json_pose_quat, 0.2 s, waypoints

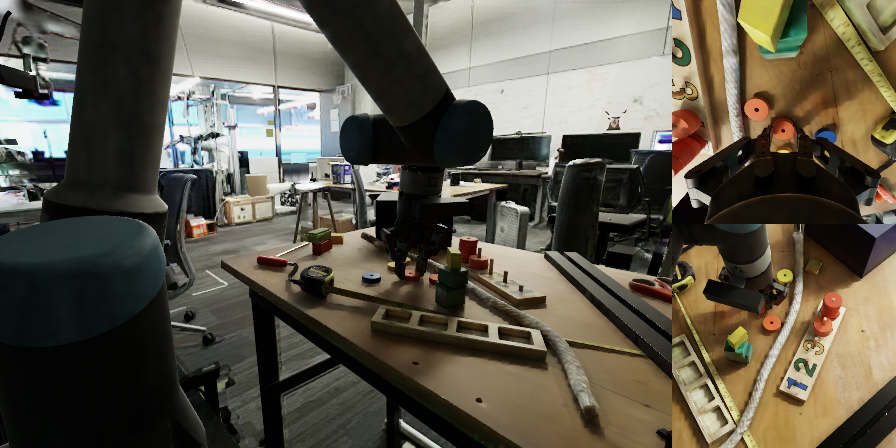R 506 87 23, 5 14 -99, -93 37 1, 33. Camera -1 -319 250, 61 76 -21, 78 -63 -2
{"arm": {"position": [0.506, 0.087, 0.023], "rotation": [0.060, -0.561, 0.825, 0.045], "gripper": 0.033}}

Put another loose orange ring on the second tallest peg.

{"arm": {"position": [0.508, 0.087, 0.040], "rotation": [0.061, -0.561, 0.825, 0.043], "gripper": 0.000}}
